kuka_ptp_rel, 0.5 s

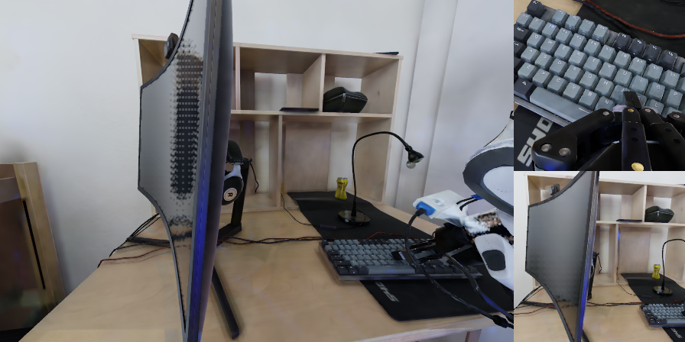R joints -2 16 -9 -151 147 143 10, 462 -49 49, 71 18 -68, 25 -97 1, 0. Camera 125 382 342, 97 -15 -17, -16 -99 0

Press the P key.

PTP_REL {A1 -1.96, A2 4.11, A3 -0.04, A4 3.93, A5 0.84, A6 -0.69, A7 0.53}
